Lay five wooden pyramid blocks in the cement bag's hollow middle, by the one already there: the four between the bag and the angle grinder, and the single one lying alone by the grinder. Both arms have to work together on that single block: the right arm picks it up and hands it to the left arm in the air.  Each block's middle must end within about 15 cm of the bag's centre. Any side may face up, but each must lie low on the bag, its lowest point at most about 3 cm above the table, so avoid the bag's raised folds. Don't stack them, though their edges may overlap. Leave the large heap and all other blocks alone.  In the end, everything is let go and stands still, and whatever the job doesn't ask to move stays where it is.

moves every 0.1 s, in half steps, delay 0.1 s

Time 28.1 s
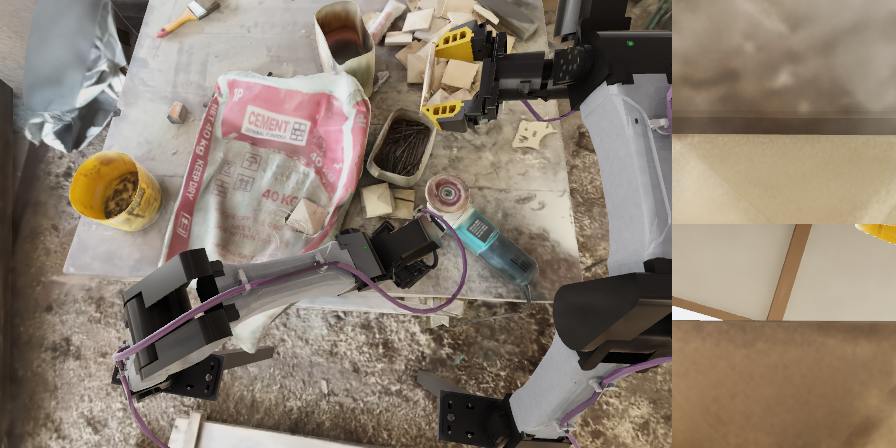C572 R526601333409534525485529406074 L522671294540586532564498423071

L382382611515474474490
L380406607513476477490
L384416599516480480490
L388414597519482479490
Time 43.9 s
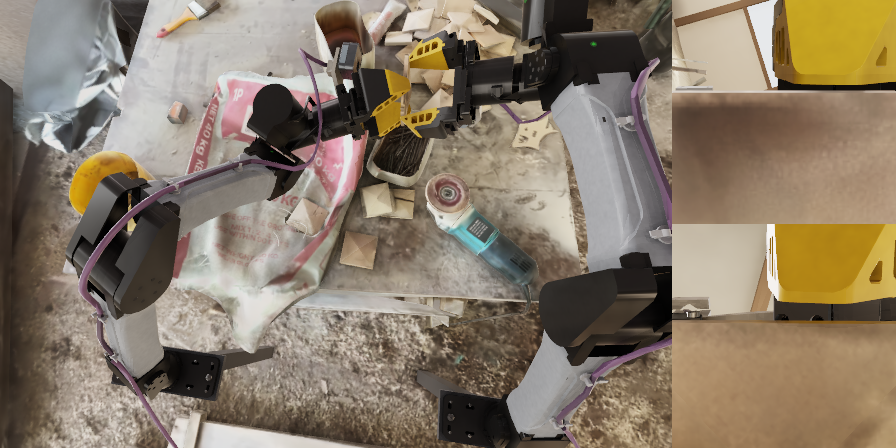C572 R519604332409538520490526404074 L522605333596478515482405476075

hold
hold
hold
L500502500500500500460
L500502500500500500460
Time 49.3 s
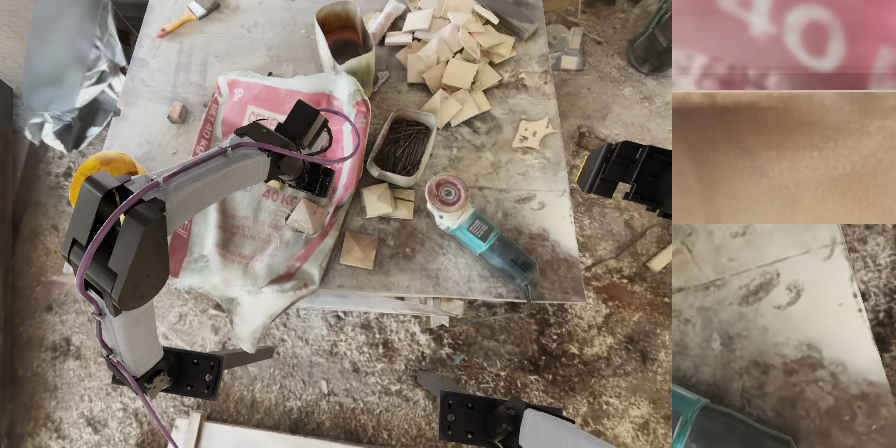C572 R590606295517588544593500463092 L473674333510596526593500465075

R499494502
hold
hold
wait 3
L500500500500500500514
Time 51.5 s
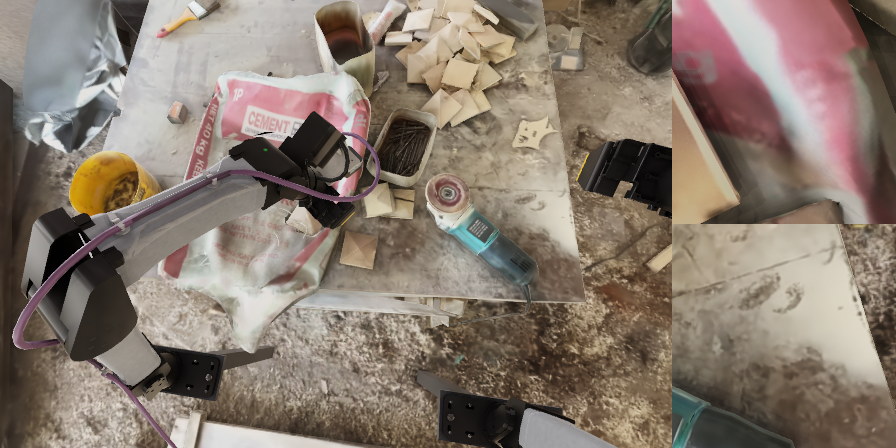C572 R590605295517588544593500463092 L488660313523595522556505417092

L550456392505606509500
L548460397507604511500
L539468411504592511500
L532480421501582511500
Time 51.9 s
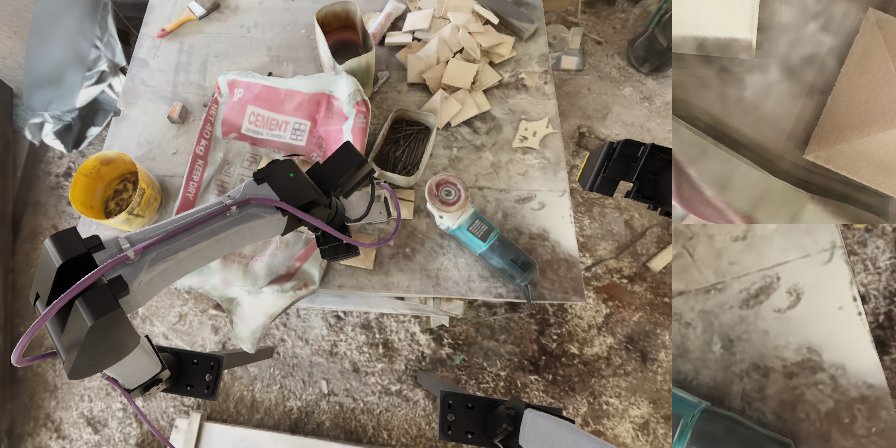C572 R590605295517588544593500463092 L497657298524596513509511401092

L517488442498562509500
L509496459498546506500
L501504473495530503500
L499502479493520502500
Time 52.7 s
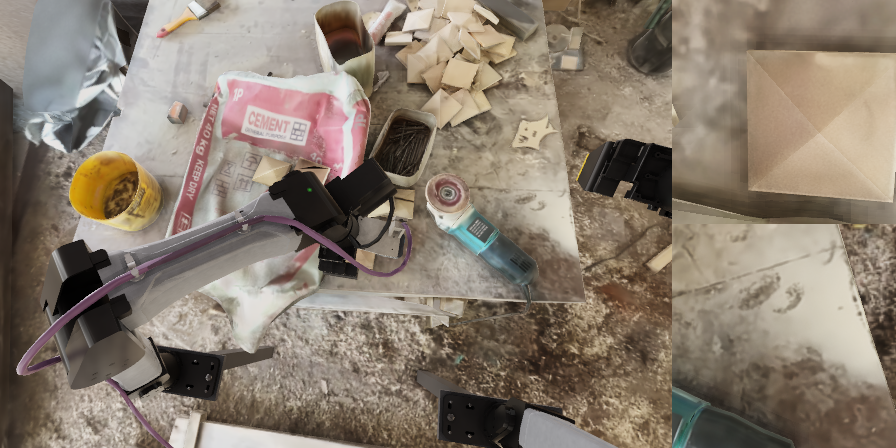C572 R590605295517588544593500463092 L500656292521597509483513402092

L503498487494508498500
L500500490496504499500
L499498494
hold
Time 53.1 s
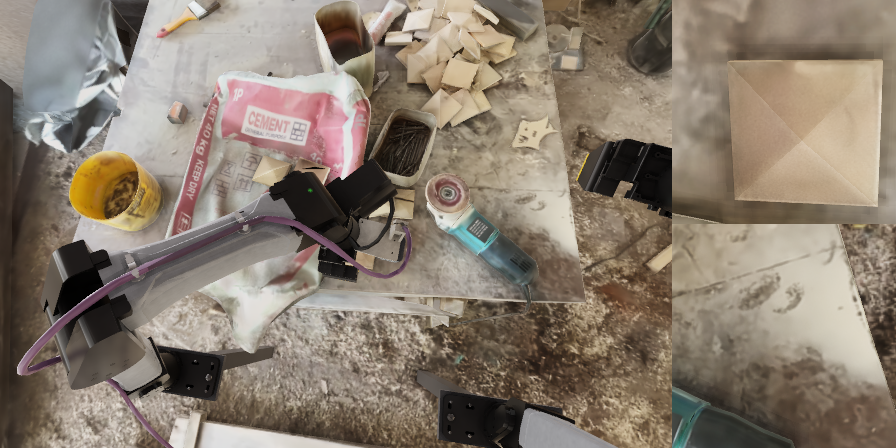C572 R590605295517588544593500463092 L500656290522597506480510403092

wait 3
L508520503498500503500
L514542508495498506500
L521576512491498511500
L523600510490498515500
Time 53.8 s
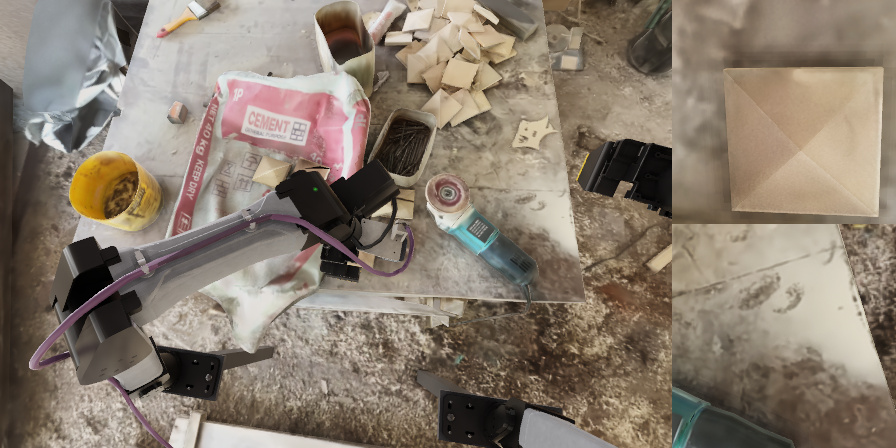C572 R590605295517588544593500463092 L502661290519598503479507402092

L518598509490498515500
L518582509494498511500
L514560508495496506500
L508548506496496505500
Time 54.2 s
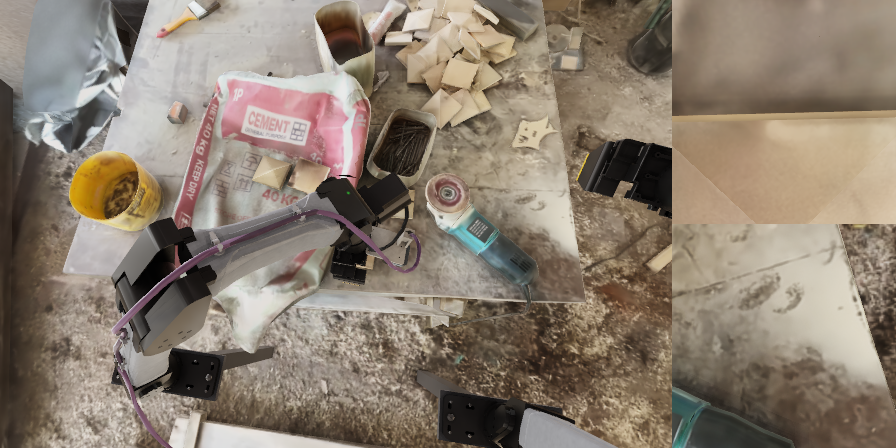C572 R590605295517588544593500463092 L502676290509600497479499402092

L506532505
L506520505
L508514506
L508514506
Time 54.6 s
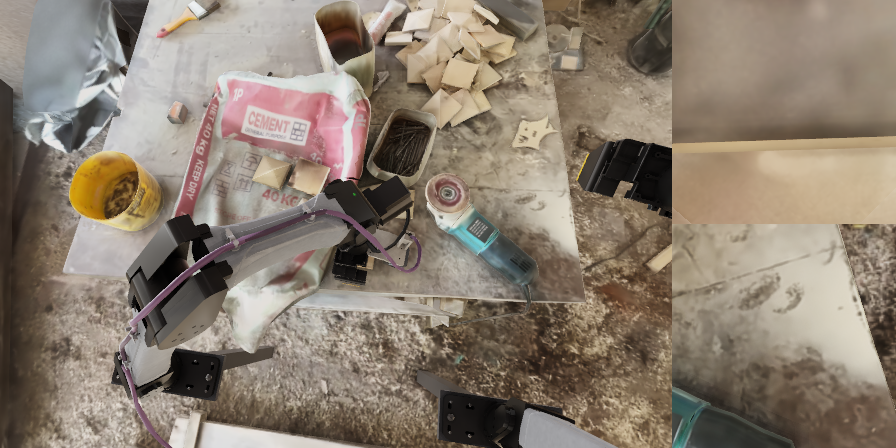C572 R590605295517588545593500463092 L502678290508600496479497402092

L508514506
L506514505
L503512505
L500512503
L499512502
L497512500
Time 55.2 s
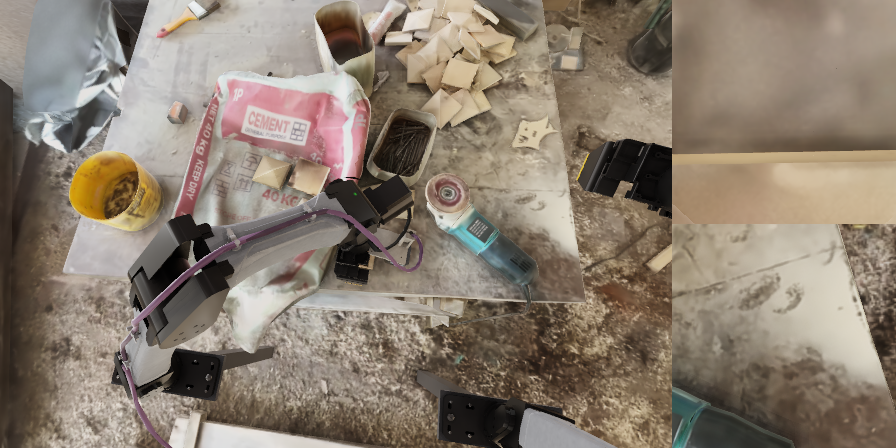C572 R590605295517588545593500463092 L503678291509600496480498402092

L496512499
L496512499
L494512498
L494512498500500503460
L494512498499500504460
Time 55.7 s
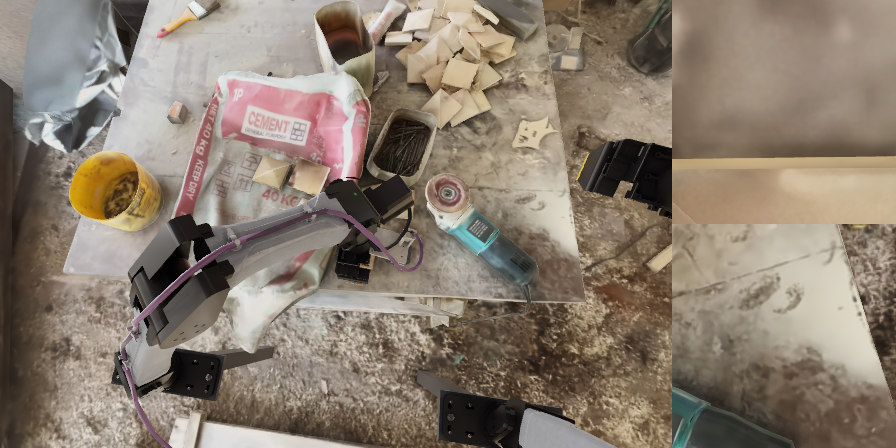C572 R590605295517588545593500463092 L504678291510599497480499402073

L490512497499500504460
L488510496498500506460
L488510496498500506460
L488510496498500506460
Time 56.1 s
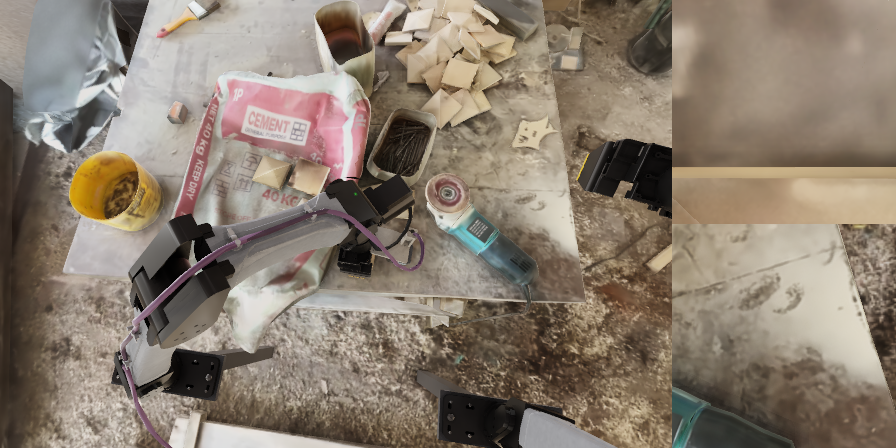C572 R590605295517588545593500463092 L504678291510599497480499402070

L488468496502500501490
L490426497504500495490
L474400520513504487490
L458374543520506478490
L420364559523512477490
L393368578524514476490
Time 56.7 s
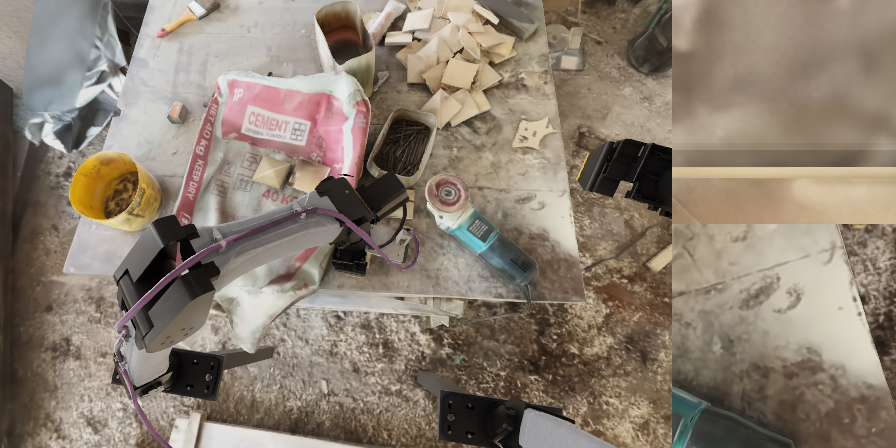C572 R590605295517588545593500463092 L499671294514599499479502402070

L370392581524518486490
L353416577522518495490
L351434561518522504490
L351438543512526507490
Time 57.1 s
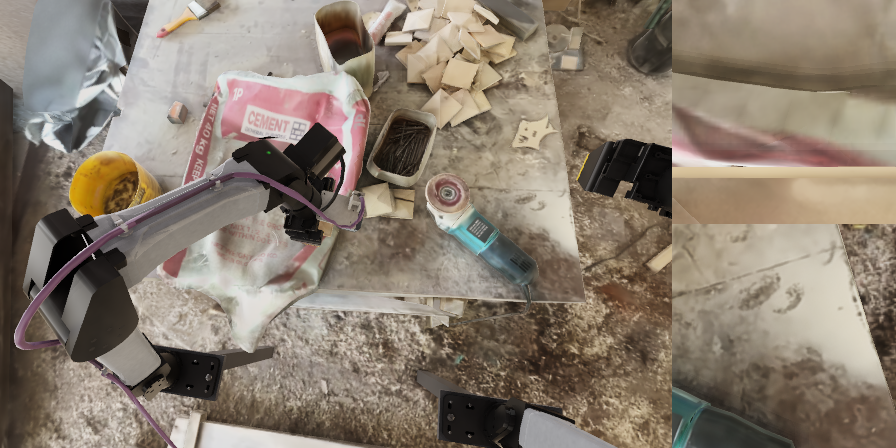C572 R590605295517588545593500463092 L478662308519598506478510403070

L374464543508528509490
L393494543504526511490
L430520518496522512490
L459540493487518513490
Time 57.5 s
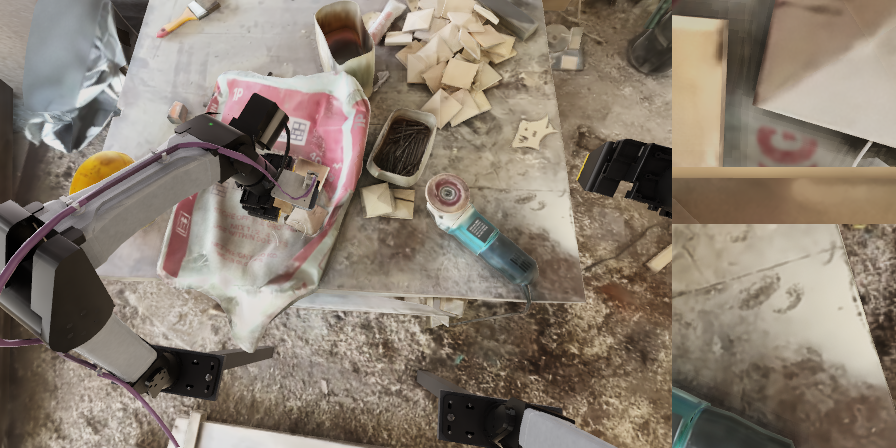C572 R590605295517588545593500463092 L461662318516598507471512405070

L476542479484514513490
L483530476486510512490
L483514479490508510490
L485508480491506508490
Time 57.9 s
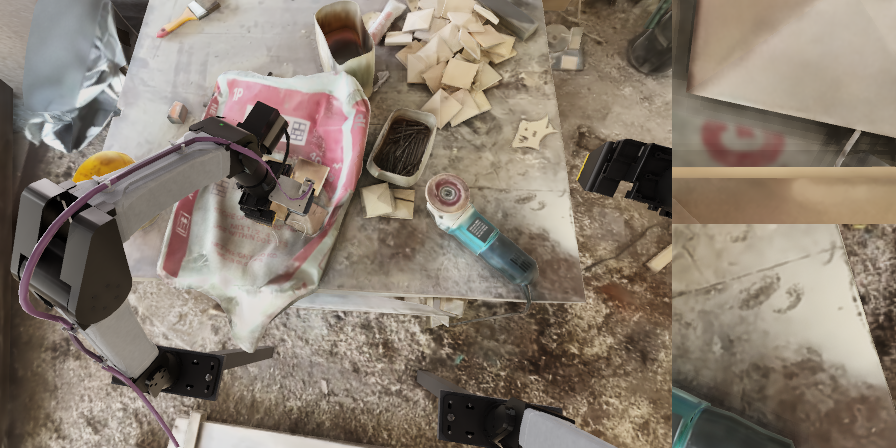C572 R590605295517588545593500463092 L459672317511599498468502405070

L485502483492506507490
L485498483493506505490
L485496483495506506490
L487494484495506506490
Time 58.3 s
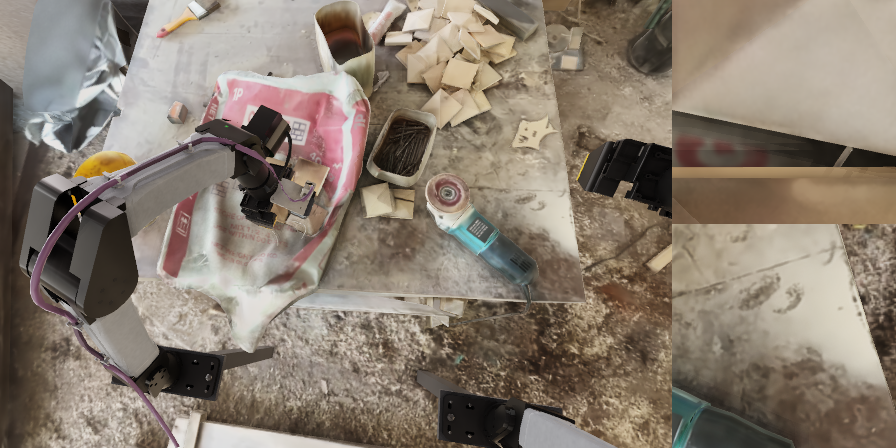C572 R590605295517588545593500463092 L459674316511599497467500405070

L487494484495506506490
L487494484495506506490
L487494484495506506490
L487494484495506506490
L487494484495506506490
L487494484495504506490
L487494484495502506490
L487494484495502506490
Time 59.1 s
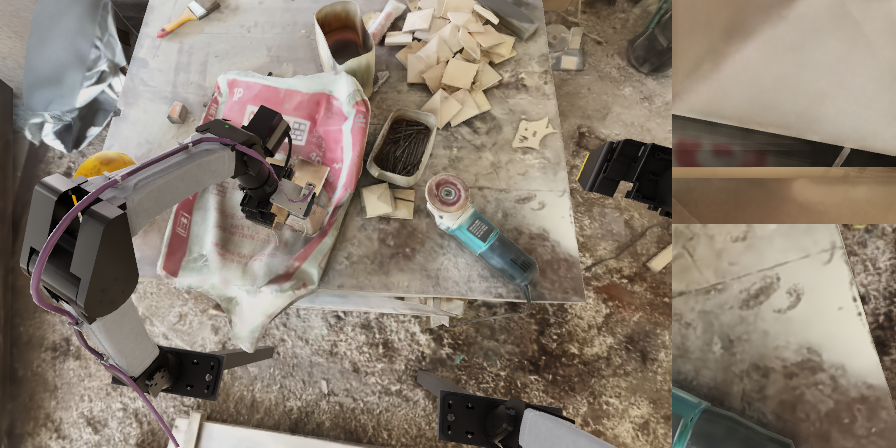C572 R590605295517588545593500463092 L459674316510599497466500406070

L488494486496500505490
L492496491
L496496499
L500496503
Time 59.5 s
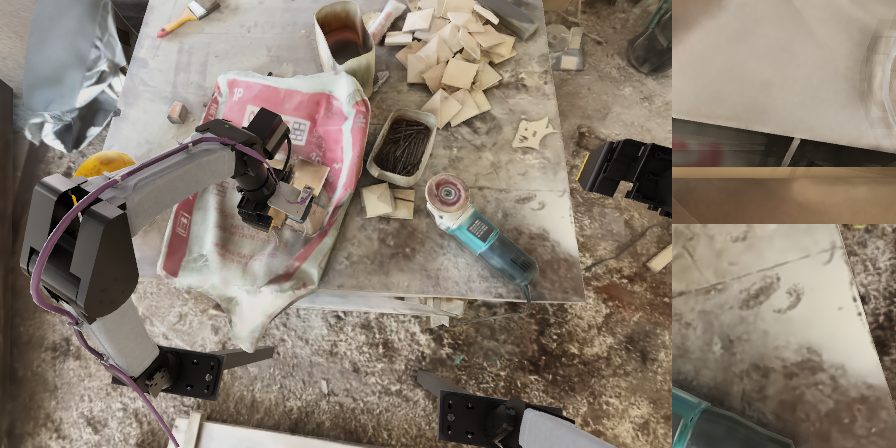C572 R590605295517588545593500463092 L457674313508599493465496406070

L502494504
L502494504
L503494505
L504494508
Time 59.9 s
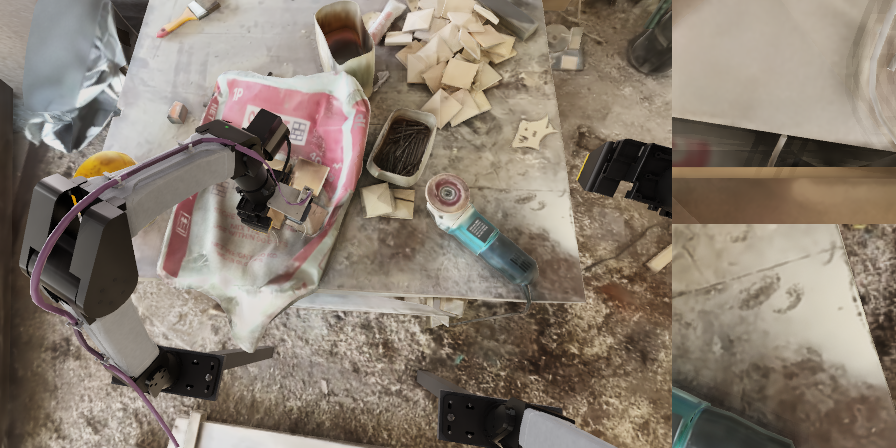C572 R590605295517588545593500463092 L457674313507599493465495406070

L505494509
L505494509
L505494509
L505496509
L505496509
L505496509
L505496509
L505496509502500497514
L505496509502500497511
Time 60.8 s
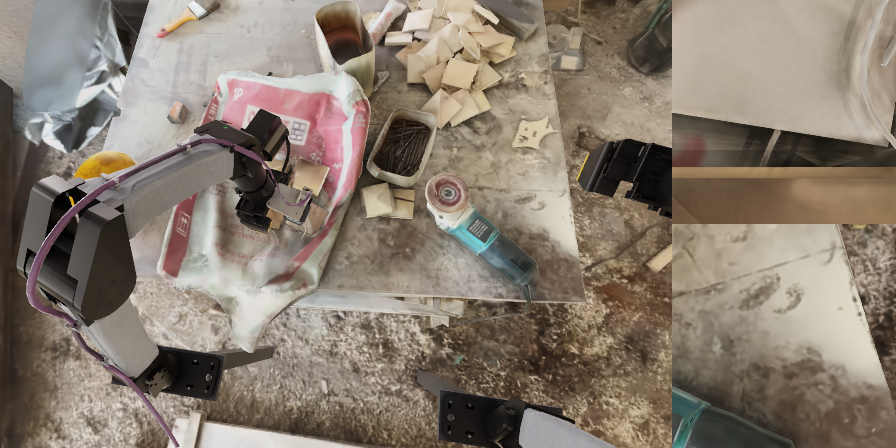C572 R590605295517588545593500463092 L457674313507600493465496406070

L505496507501500498509
L503498505
L502496504
L502498504
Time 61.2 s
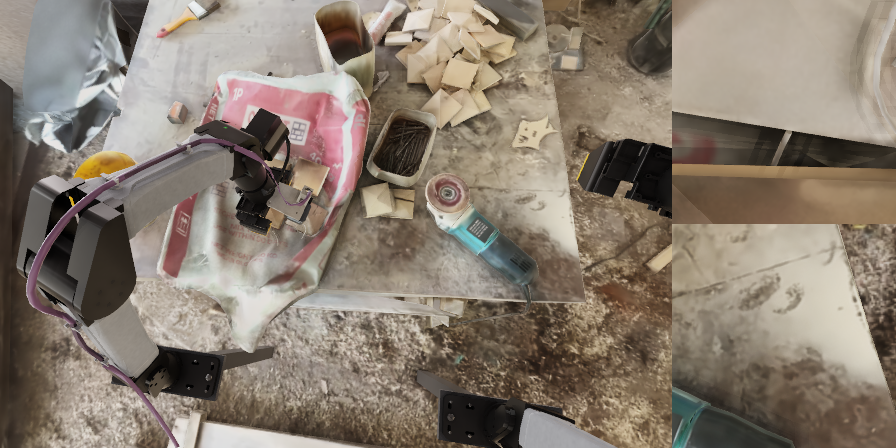C572 R590605295517588545593500463092 L457674313507600494465497406080

L507462511511500493500
L511430519520500488500
L531392525533488478500
L550370527545478469500
L569402513540450465460
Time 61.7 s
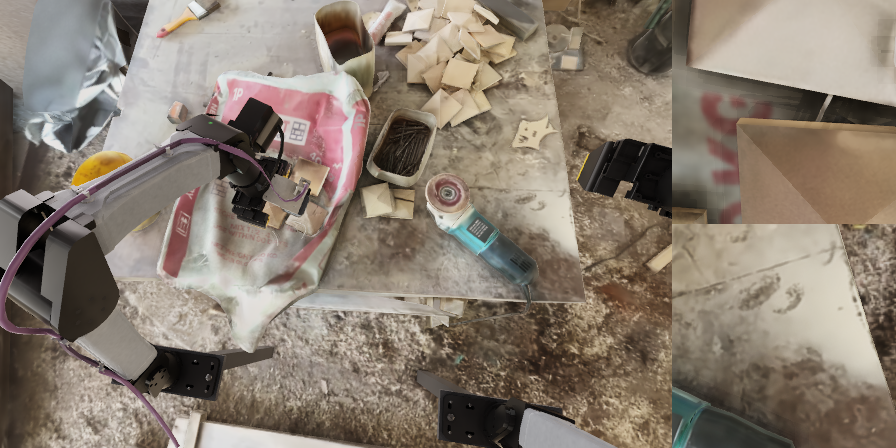C572 R590605295517588545593500463092 L460659317516598509469513406080

L581446498530428462460
L587494487515410461460
L590514492509398456468
L592524499509392453479
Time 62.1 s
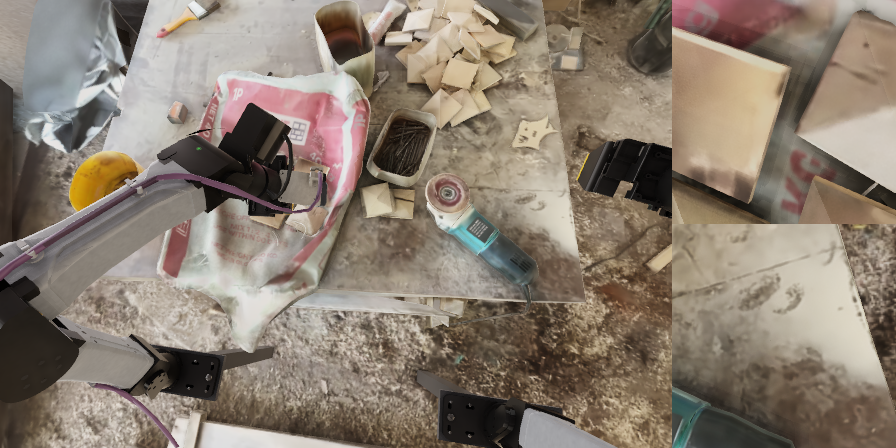C572 R590605295517588545593500463092 L473653313525593527505527404015

L592526503510388455495
L598510511514386450500
L603502515515384446500
L589514506514382453500
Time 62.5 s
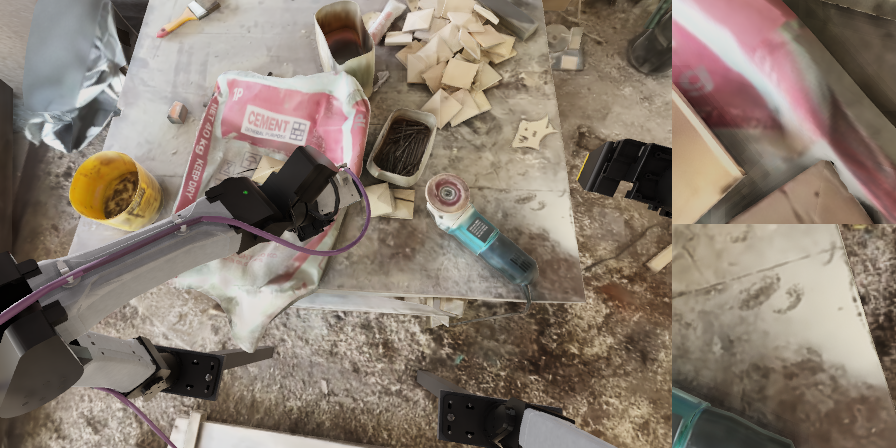C572 R590605295517588545593500463092 L488654310525586544554525420009

L579516503512382459500
L576510504516384457500
L569510503518386458500
L550518501514396466500
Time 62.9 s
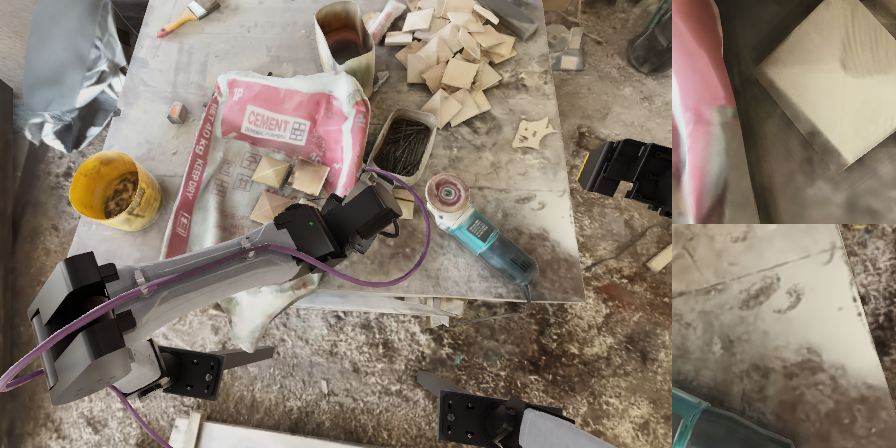C572 R590605295517588545593500463092 L504654307517579559590511459009

L534524499511408473500
L509532502507428485500
L492538504502444494500
L479538504500464503500
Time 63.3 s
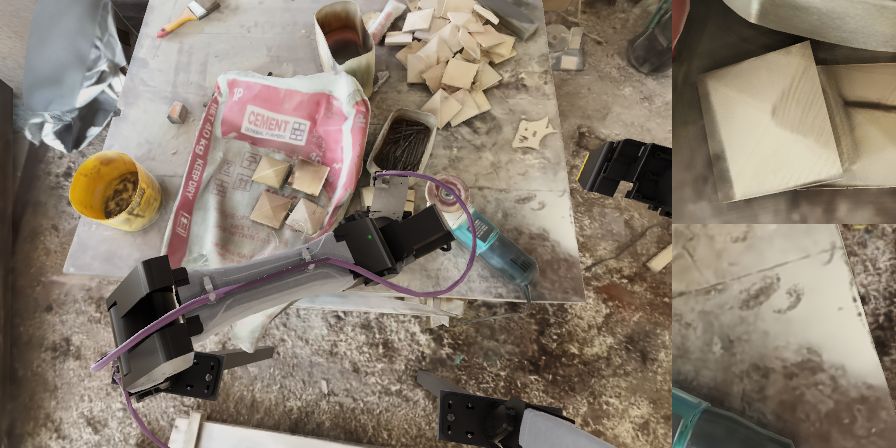C572 R590605295517588545593500463092 L512655307508576565600495494009

L478534503501478508500
L479530501503488512500
L485526503503492512500
L488526503506494512500
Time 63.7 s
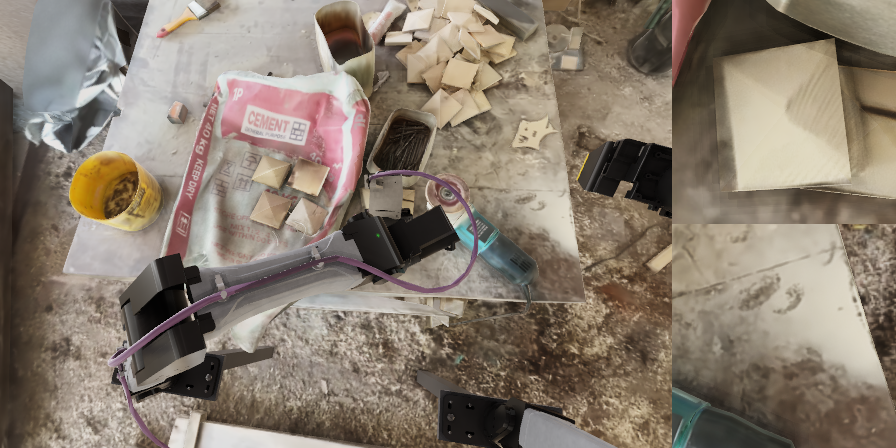C572 R590605295517588545593500463092 L511656307504576565600493501009

L489526504506494512500
L489524501503496512500
L493516499501498508500
hold
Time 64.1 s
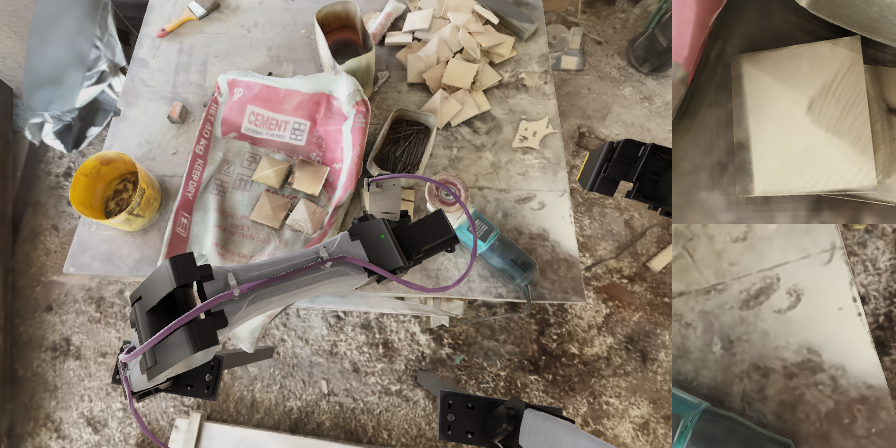C572 R590605295517588545593500463092 L509659307498575566600499504009

L500494500
L503496500
hold
hold
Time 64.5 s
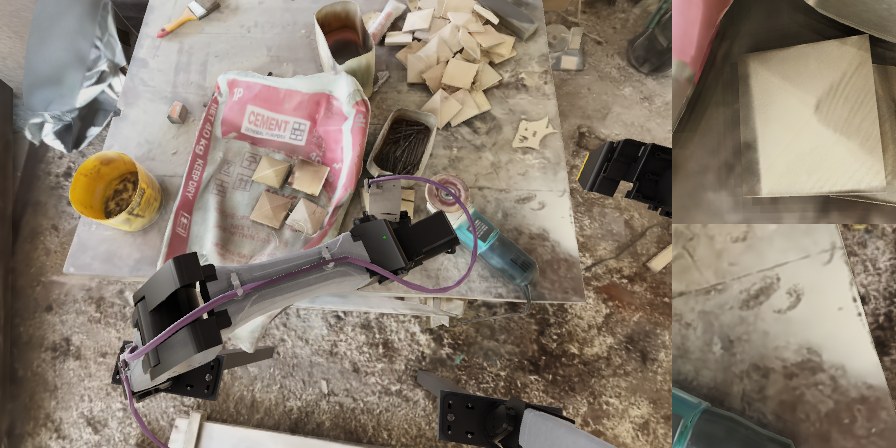C572 R590605295517588545593500463092 L509659307498575566600499504009

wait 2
L501510524501496498500
L503518551500490497500
L502538575501486498500
L494554592500482500500
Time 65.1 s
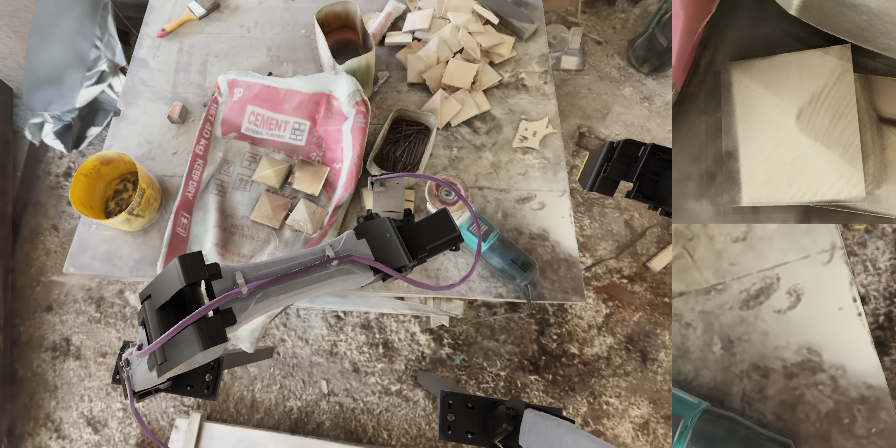C572 R590605295517588545593500463093 L512660311498574567600497506009

L483558586499482502500
L487550574499486502500
L496534548500492500500
L503524528
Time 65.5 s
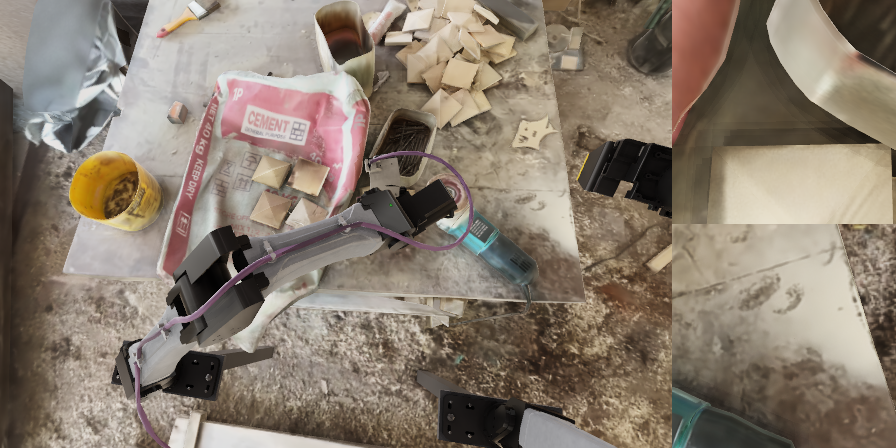C572 R590605295517588545593500463093 L510668323491575566599498515009

L500518516
L499512512
L496510512
L496508512
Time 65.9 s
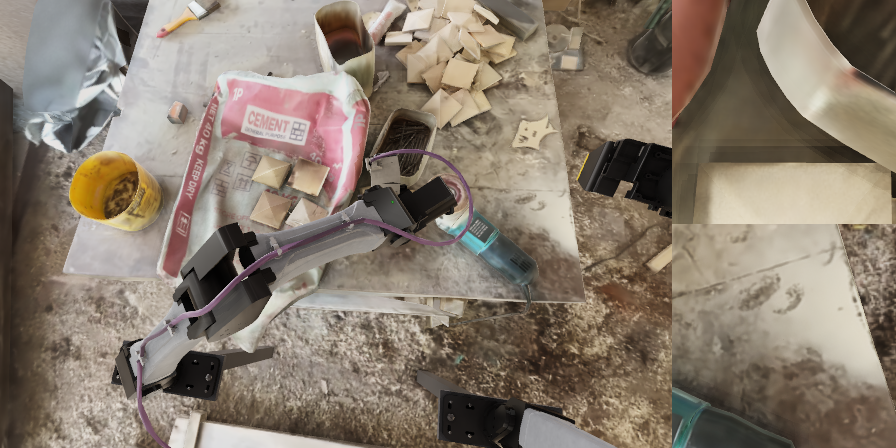C572 R590605295517588545593500463093 L510670323491575566599499515009

L497508510
L496508512
L491532508496498505500
L489554504495498509500
L492552501495500509500
L494538498495500506500
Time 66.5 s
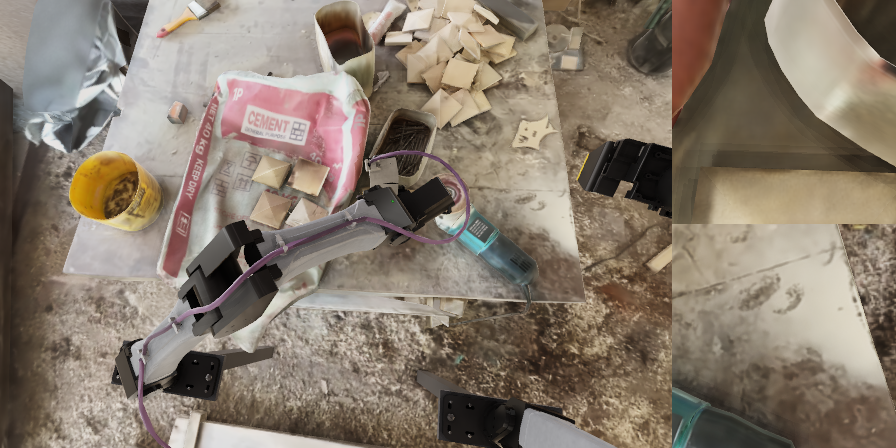C572 R590605295517588545593500463093 L509673325488574566599501516009

L499520476496502502500
L502504458498502499500
L500506429
L498508402
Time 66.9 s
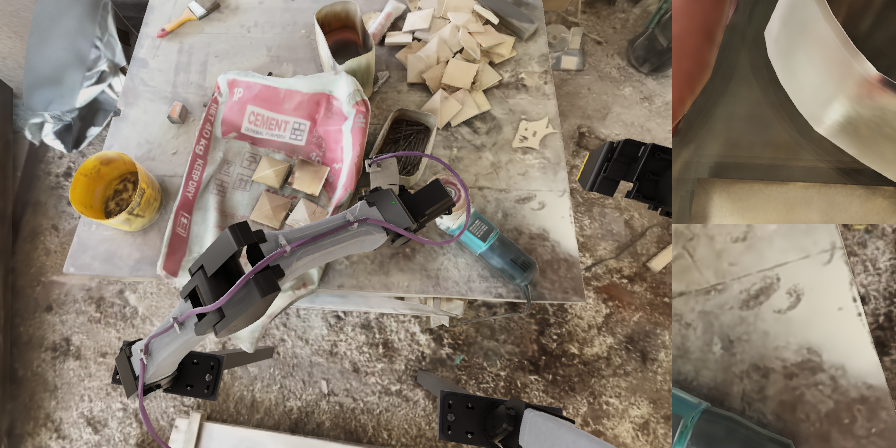C572 R590605295517588545593500463093 L509673324487572568598501518009

L500508378490504503500
L500510368488504503500
L496510369488504503500
L486510372488502503500
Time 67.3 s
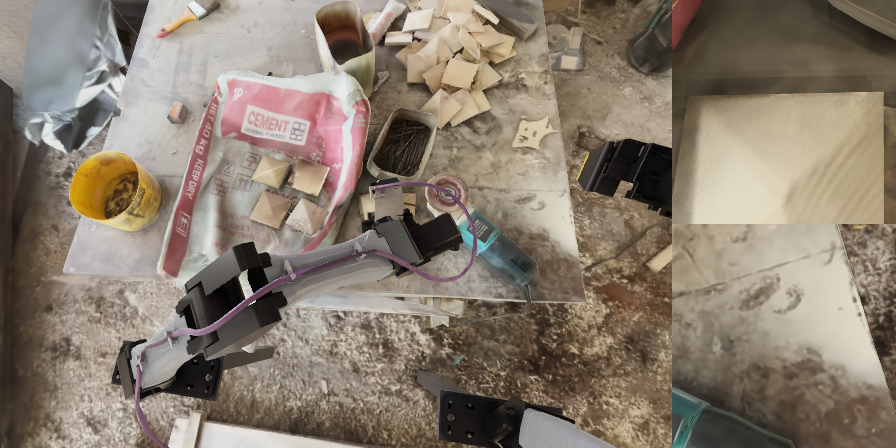C572 R590605295517588545593500463093 L511673309489571570599500515009

L483504395489500501500
L488484425492496497500
L492456453493496489500
L492430471496496486500
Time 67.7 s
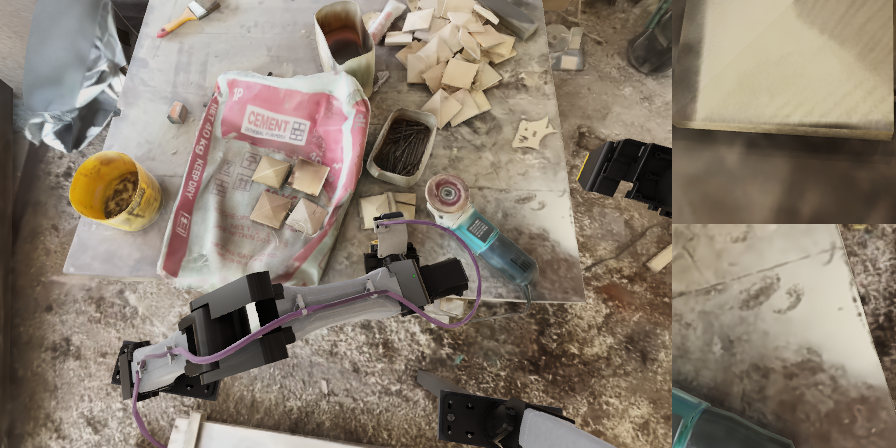C572 R590605295517588545593500463093 L512676297489572568599501515009

L504388482481504475540
L516354487468512467540
L515372481447522471540
L509404479434528481540
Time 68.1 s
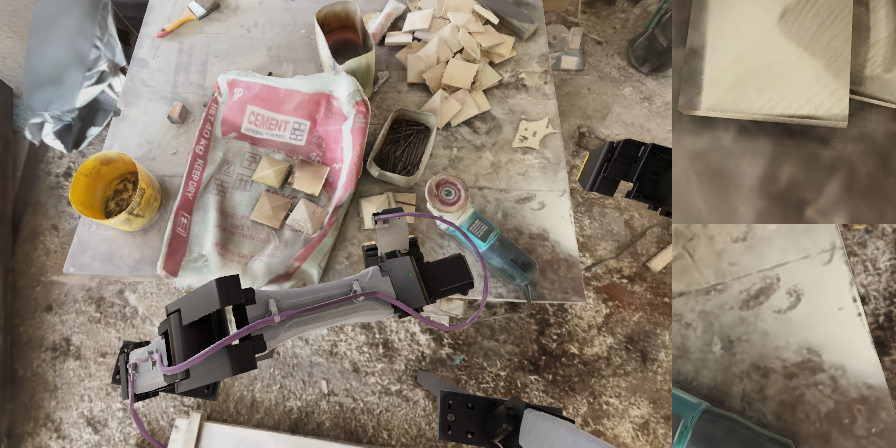C572 R590605295517588545593500463093 L515662296501579561599489513059

L506442477440528489534
L505468468452528493515
L501480460467522497500
L500482464478518498500
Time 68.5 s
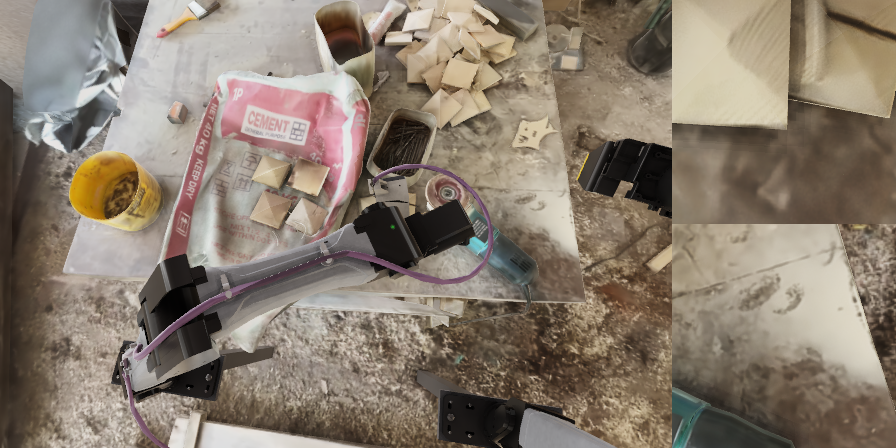C572 R590605295517588545593500463093 L516657297510590542599485509092

L499480472487512497500
L500478477490510497500
L502478478492508497500
L500476480492508497500
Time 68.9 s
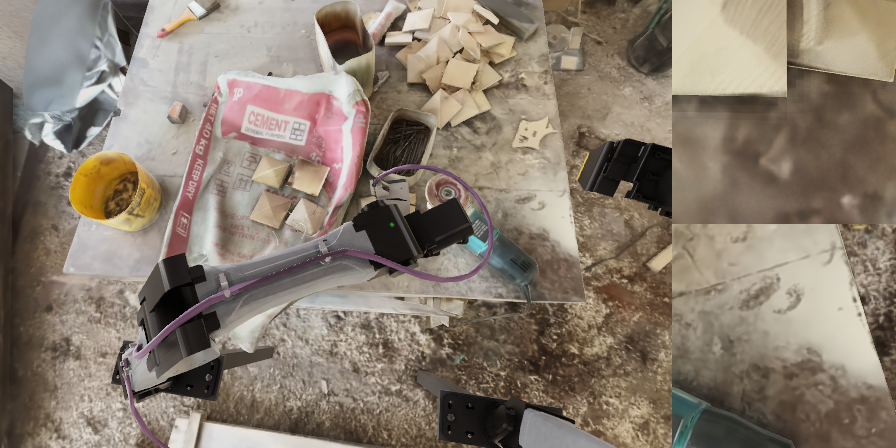C572 R590605295517588545593500463093 L516657295510592538599486506092

L501476486495506496500
L502474491498504496500
L502474497499502494500
L503478500
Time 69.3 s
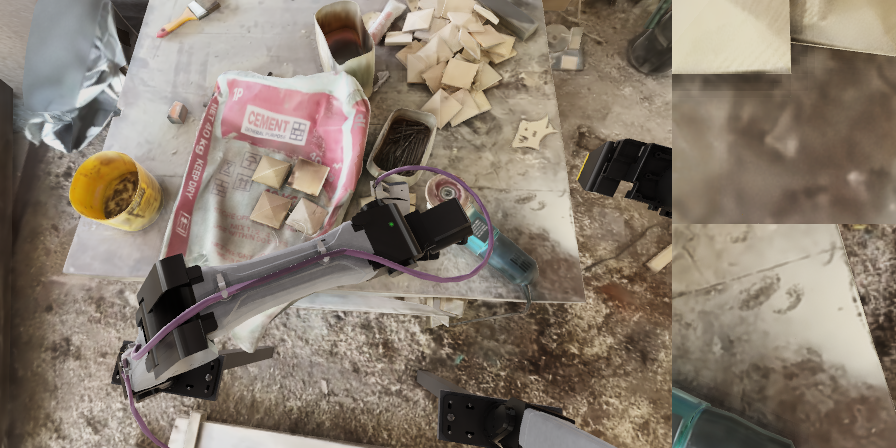C572 R590605295517588545593500463093 L516656293511593535599486504092

L503488500
hold
L499506502
L499506502
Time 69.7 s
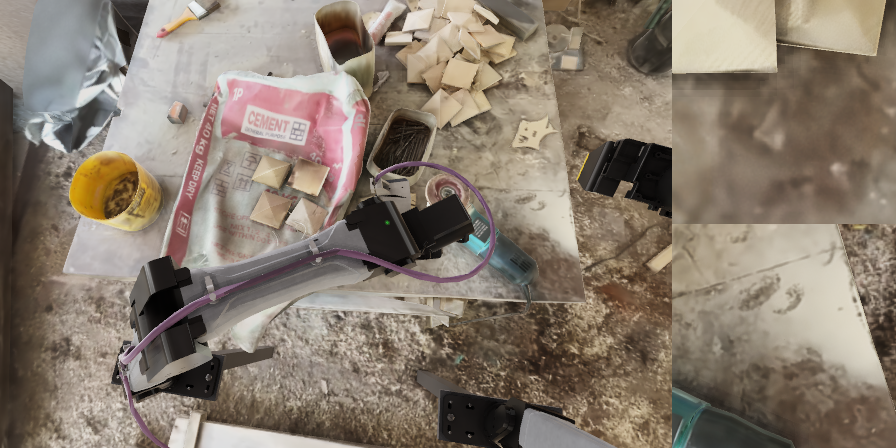C572 R590605295517588545593500463093 L517654293513593535599484504092

L500506500
L500506500
L499506502
L499506502
L500506500
L500506500
L500506500
L499506502
L499506502
L500506500
L500506500
L506518528512500501460
L515530555522500502460
L516544584532504508473
L517560608539506513492
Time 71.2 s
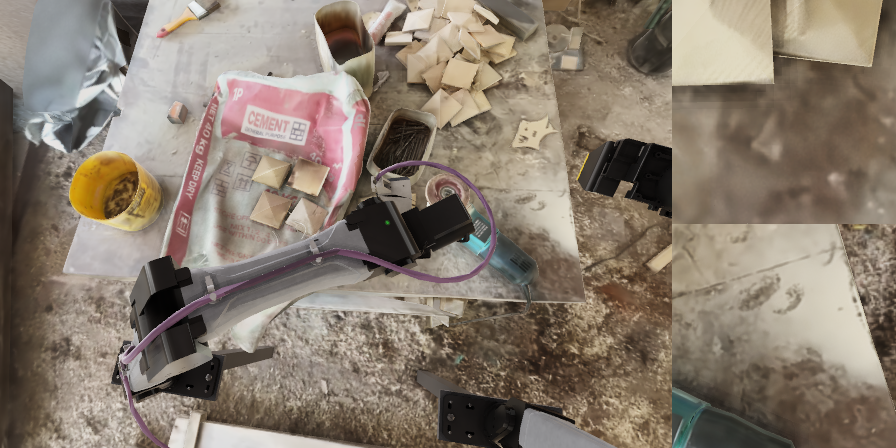C572 R590605295517588545593500463093 L518654297514591540599485502050

L510568623542506515495
L508562626543506516500
L505552613542506515500
L502548598538506517500
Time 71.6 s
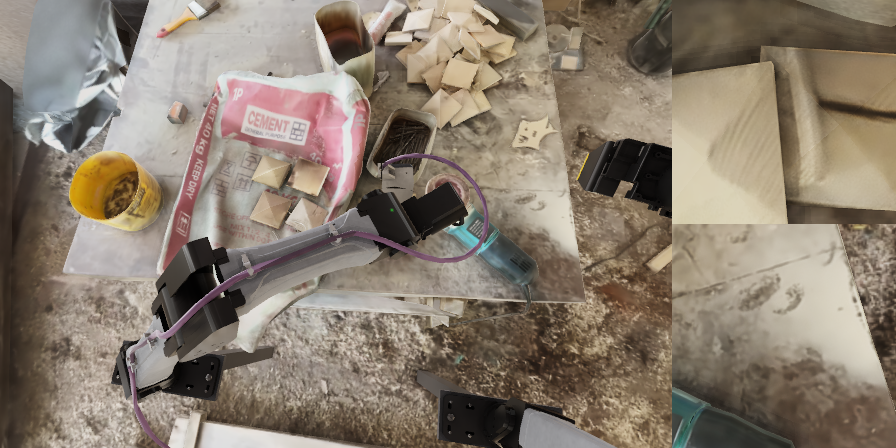C572 R590605295517588545593500463093 L517664312507584553600494497045

L500550568528506517500
L497554546518506516500
L499542530511504511500
L501528524509500507500
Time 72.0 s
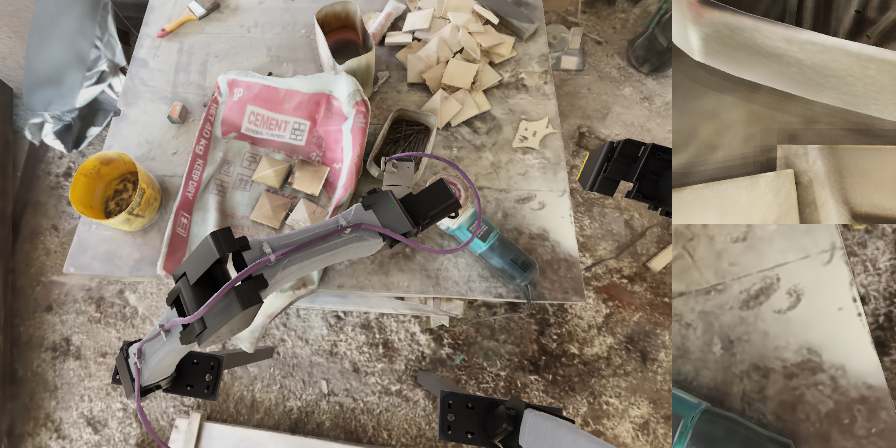C572 R590605295517588545593500463093 L516670318503581559600502492045

L501520521508498503500
L501516521509498502500
L502514520507498501500
L504514521507498501500
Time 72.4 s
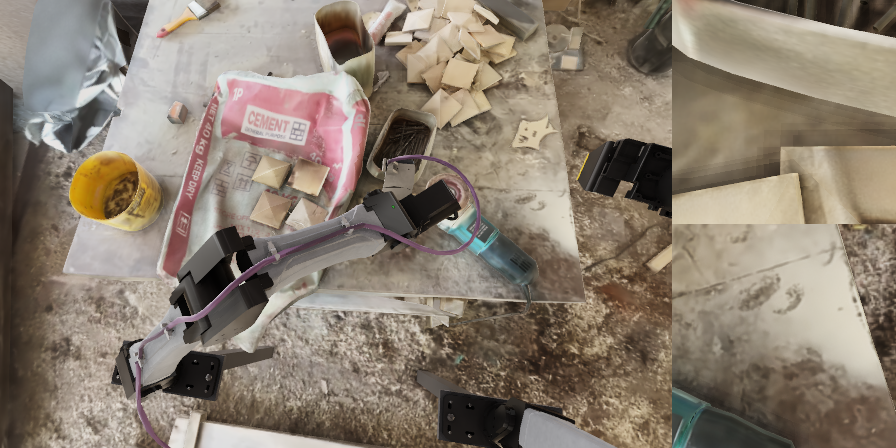C572 R590605295517588545593500463093 L516671319502580560600504492045

L502512517507498501500
L502508514
L501498508
L502496504
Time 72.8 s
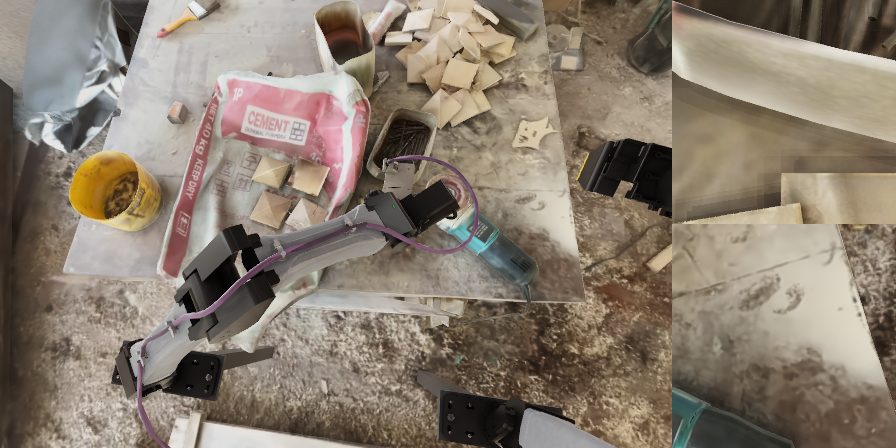C572 R590605295517588545593500463093 L516673321501578562600504493045

hold
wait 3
L492528494495500506500
L486556489493500512500
L484566488492500514500
